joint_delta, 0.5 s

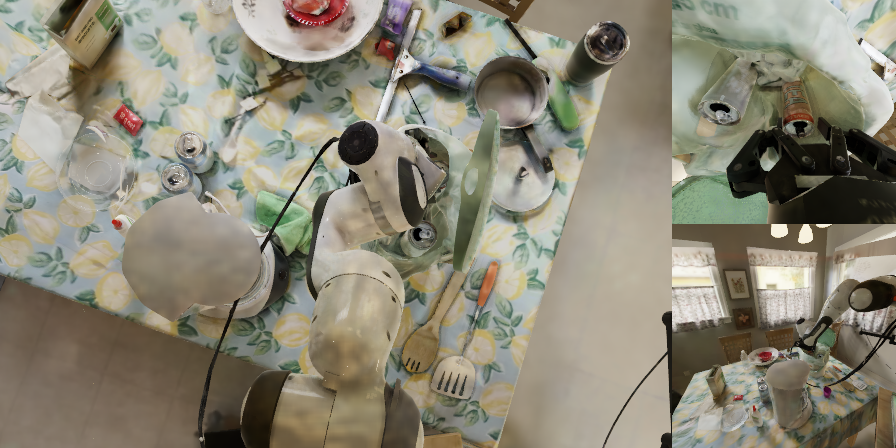R joints -9 37 -11 -100 -32 142 99, 640 -293 178, 1 -46 -89, 100 -1 2, 64. Camera 367 -67 1544, 14 -2 -99, -10 -99 1

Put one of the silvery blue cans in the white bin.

R524426517486510428495523
